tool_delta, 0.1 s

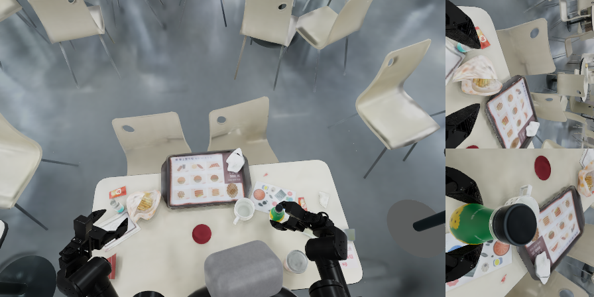R 227 1216 304, -54 76 36, 45 -10 89, 64. L -415 1104 277, 29 58 76, 94 -1 -34, 92. Camera 1325, 0 89 46, 100 0 0

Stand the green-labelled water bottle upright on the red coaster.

R519511499486487482459
